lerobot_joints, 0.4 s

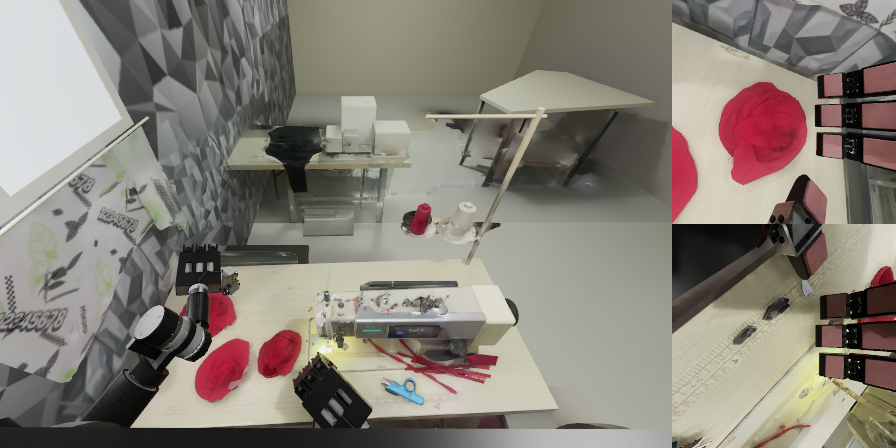R joints 98 -101 -119 -42 -25 -46 -6, 339 59 15, 0 86 -51, 100 2 3, 42, tips -24 92 160, -29 132 160, -36 155 137, -33 175 112. L joints 60 77 123 86 46 -55 130, 624 392 143, 64 -44 -63, -44 -88 17, 42, tips -22 -99 157, -31 -140 156, -36 -161 132, -36 -179 105. Torso joints 14. Base. Camera 107 0 884, 73 1 -68, 0 -100 -1
{"right_j1.pos": 98.0, "right_j2.pos": -100.8, "right_j3.pos": -119.2, "right_j4.pos": -41.5, "right_j5.pos": -25.5, "right_j6.pos": -46.0, "right_j7.pos": -5.7, "right_grip.pos": 36, "right_thumb_x.pos": -23.6, "right_thumb_y.pos": 92.5, "right_thumb_z.pos": 159.7, "right_index_x.pos": -28.7, "right_index_y.pos": 132.4, "right_index_z.pos": 160.4, "right_middle_x.pos": -36.4, "right_middle_y.pos": 154.6, "right_middle_z.pos": 137.5, "right_ring_x.pos": -33.4, "right_ring_y.pos": 174.6, "right_ring_z.pos": 111.8, "left_j1.pos": 60.0, "left_j2.pos": 77.1, "left_j3.pos": 122.6, "left_j4.pos": 86.1, "left_j5.pos": 46.1, "left_j6.pos": -54.8, "left_j7.pos": 130.1, "left_grip.pos": 34, "left_thumb_x.pos": -21.9, "left_thumb_y.pos": -98.7, "left_thumb_z.pos": 157.0, "left_index_x.pos": -30.6, "left_index_y.pos": -139.5, "left_index_z.pos": 155.9, "left_middle_x.pos": -36.3, "left_middle_y.pos": -161.0, "left_middle_z.pos": 132.3, "left_ring_x.pos": -35.7, "left_ring_y.pos": -179.3, "left_ring_z.pos": 105.3, "t1.pos": 13.7, "forward.pos": 0.0, "left.pos": 0.0, "turn_left.pos": 0.0}

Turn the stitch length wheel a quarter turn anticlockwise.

{"right_j1.pos": 92.1, "right_j2.pos": -96.4, "right_j3.pos": -121.9, "right_j4.pos": -60.8, "right_j5.pos": -26.5, "right_j6.pos": -34.4, "right_j7.pos": 0.9, "right_grip.pos": 35, "right_thumb_x.pos": -23.8, "right_thumb_y.pos": 92.5, "right_thumb_z.pos": 159.5, "right_index_x.pos": -29.1, "right_index_y.pos": 132.4, "right_index_z.pos": 160.4, "right_middle_x.pos": -36.4, "right_middle_y.pos": 154.6, "right_middle_z.pos": 137.5, "right_ring_x.pos": -33.4, "right_ring_y.pos": 174.6, "right_ring_z.pos": 111.8, "left_j1.pos": 60.0, "left_j2.pos": 77.1, "left_j3.pos": 122.6, "left_j4.pos": 86.1, "left_j5.pos": 46.1, "left_j6.pos": -54.8, "left_j7.pos": 130.1, "left_grip.pos": 34, "left_thumb_x.pos": -21.9, "left_thumb_y.pos": -98.6, "left_thumb_z.pos": 157.1, "left_index_x.pos": -30.5, "left_index_y.pos": -139.6, "left_index_z.pos": 156.0, "left_middle_x.pos": -36.2, "left_middle_y.pos": -161.2, "left_middle_z.pos": 132.4, "left_ring_x.pos": -35.8, "left_ring_y.pos": -179.1, "left_ring_z.pos": 105.1, "t1.pos": 13.7, "forward.pos": 0.0, "left.pos": 0.1, "turn_left.pos": 0.0}
